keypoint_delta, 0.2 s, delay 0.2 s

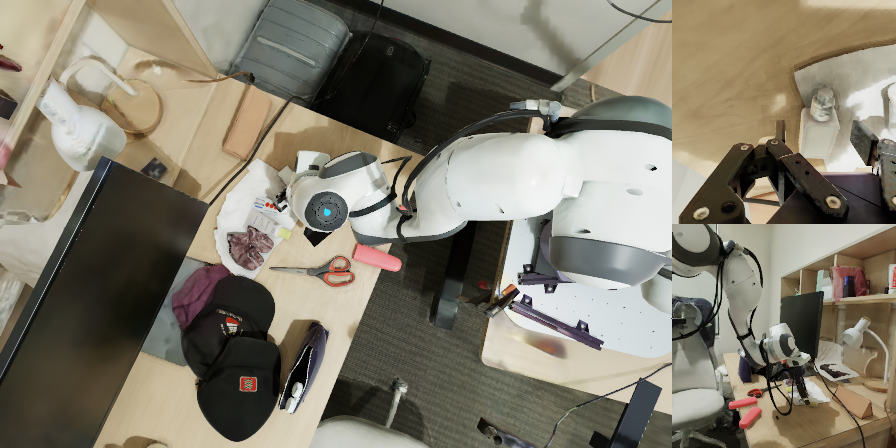R -102 979 184, -25 92 31, -77 1 -64, 62. Camera 1006, 0 100 8, 100 0 0

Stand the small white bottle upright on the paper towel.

R498505501502501503495500497
